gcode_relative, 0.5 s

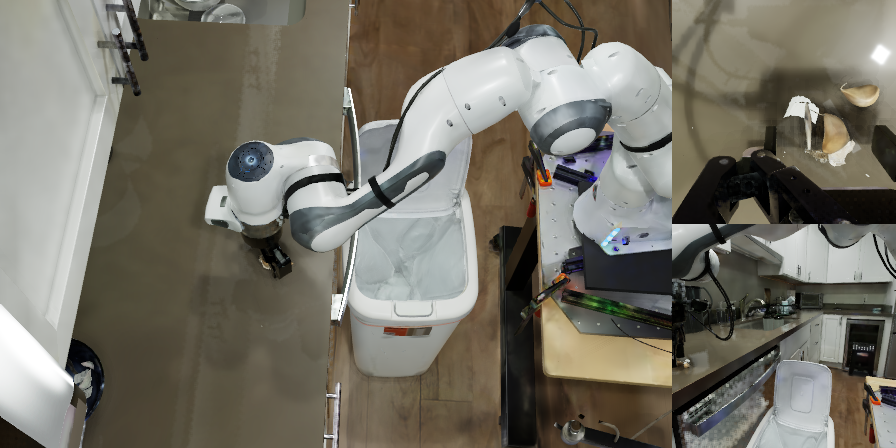R 692 225 15, 0 0 -100, -65 76 0, 72. Camera 525 849 1403, 3 -45 -89, -100 -8 1

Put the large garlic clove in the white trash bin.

G91 G1 X1.2 Y-0.2 Z0.6 A0.1 B-0.3 C-0.1 S32.0
